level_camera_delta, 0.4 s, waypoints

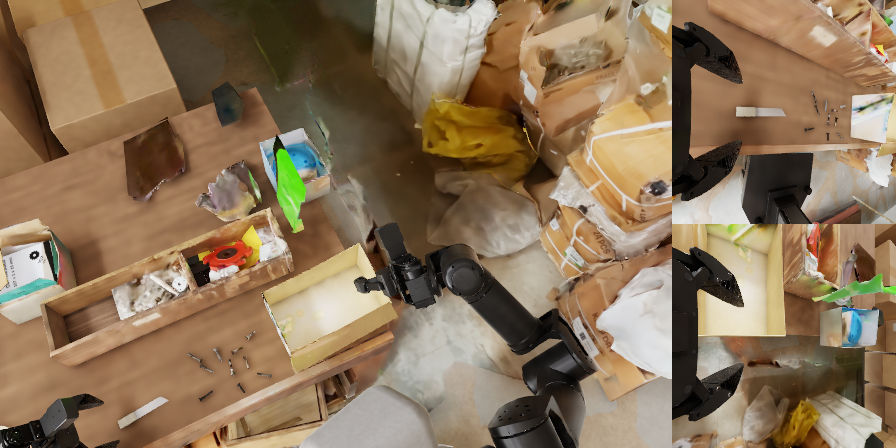R 99 1209 510, -26 84 48, 89 1 46, 92. L -512 1295 170, 48 82 31, 54 1 -84, 92. Camera 2140, 0 88 47, 100 0 0

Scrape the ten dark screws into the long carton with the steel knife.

R500504500499500499469 L500505500499500500460
